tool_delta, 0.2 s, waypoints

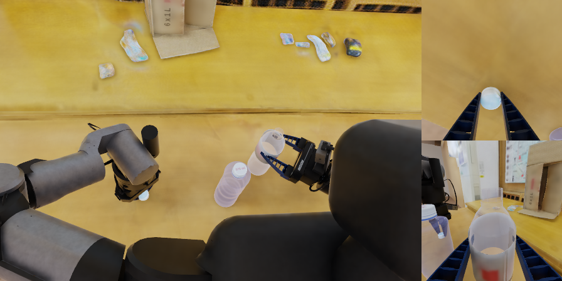R 248 769 371, -88 1 48, 48 0 88, 61. L -84 917 273, 0 100 0, 73 -1 69, 30. Camera 958, 11 89 44, 99 -12 0

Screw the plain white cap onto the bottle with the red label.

R499503523505500500460 L499507493500500465470
